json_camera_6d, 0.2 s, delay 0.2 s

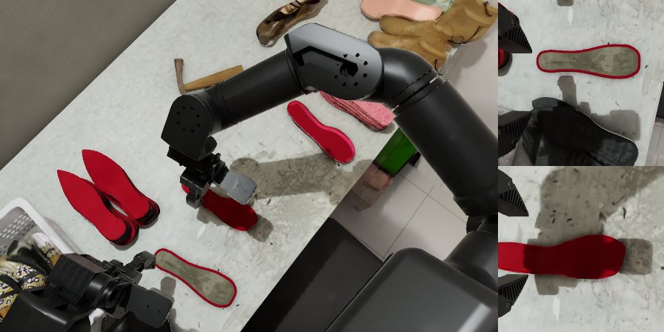R -103 52 905, 0 24 97, -53 82 -21, 74. L -233 248 757, 0 25 97, -46 86 -22, 74. Camera 958, 0 -25 -97
{"right": {"position": [-0.103, 0.052, 0.905], "rotation": [0.851, 0.510, -0.128, -0.526, 0.825, -0.208], "gripper": 0.074}, "left": {"position": [-0.233, 0.248, 0.757], "rotation": [0.889, 0.444, -0.114, -0.458, 0.860, -0.224], "gripper": 0.074}}

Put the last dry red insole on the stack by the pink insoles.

{"right": {"position": [-0.113, 0.062, 0.903], "rotation": [0.859, 0.497, -0.124, -0.512, 0.833, -0.210], "gripper": 0.074}, "left": {"position": [-0.233, 0.248, 0.757], "rotation": [0.889, 0.444, -0.115, -0.458, 0.860, -0.224], "gripper": 0.074}}
